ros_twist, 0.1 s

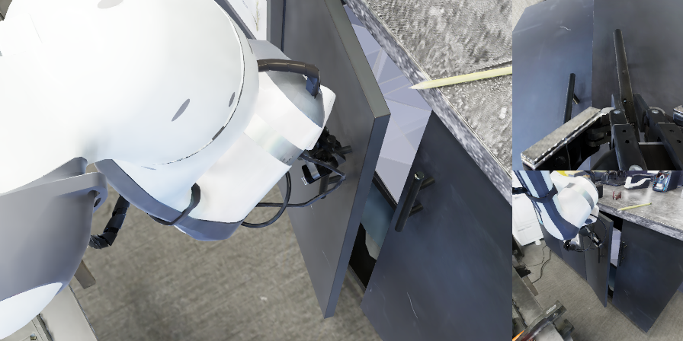R 687 117 -167, 50 -13 -86, 25 97 0, 13. Camera 374 -264 691, 22 42 -88, 88 -47 0

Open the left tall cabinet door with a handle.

twist: {linear: {x: -0.099, y: 0.064, z: 0.000}, angular: {x: 0.02, y: 0.00, z: -0.36}}
gripper: {position: 0.000}
